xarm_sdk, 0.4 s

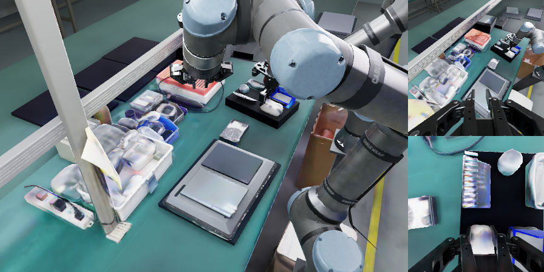R 420 -387 77, 17 -4 -98, -17 -99 1, 42. L 413 265 542, 33 -52 -78, -85 -53 0, 26. Camera 108 835 936, 35 -67 -66, -89 -45 -1
right.set_servo_cartesian([420.2, -386.9, 77.2, 179.7, -10.1, -9.9])
right.set_gripper_position(408)
left.set_servo_cartesian([412.9, 265.4, 542.2, -179.6, -38.3, -58.2])
left.set_gripper_position(249)

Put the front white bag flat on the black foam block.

right.set_servo_cartesian([419.0, -386.8, 103.2, 179.7, -10.1, -9.8])
right.set_gripper_position(548)
left.set_servo_cartesian([412.9, 265.6, 542.1, -179.7, -38.2, -58.1])
left.set_gripper_position(251)
